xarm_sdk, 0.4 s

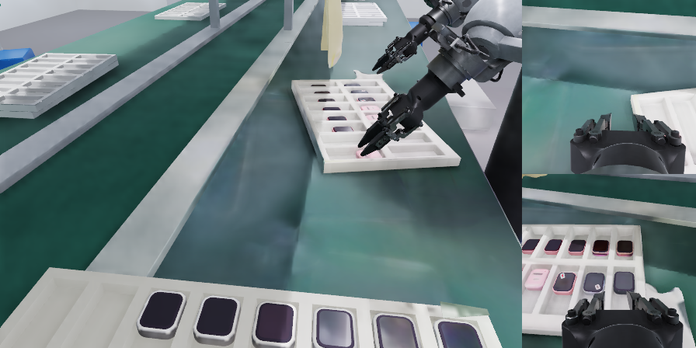R 314 -322 73, 70 28 -66, 36 -93 -3, 35. L 358 195 76, 64 10 -76, 16 -99 0, 34. Camera 408 864 425, 19 -82 -54, -98 -22 -1
right.set_servo_cartesian([314.4, -322.3, 72.8, -177.8, -49.0, 19.2])
right.set_gripper_position(330)
left.set_servo_cartesian([357.7, 195.2, 76.2, -179.9, -40.4, 9.2])
left.set_gripper_position(325)

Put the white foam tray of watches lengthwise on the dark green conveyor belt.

right.set_servo_cartesian([314.6, -312.1, 61.0, -178.0, -50.4, 17.0])
right.set_gripper_position(325)
left.set_servo_cartesian([364.6, 175.1, 65.1, -180.1, -40.0, 13.0])
left.set_gripper_position(324)
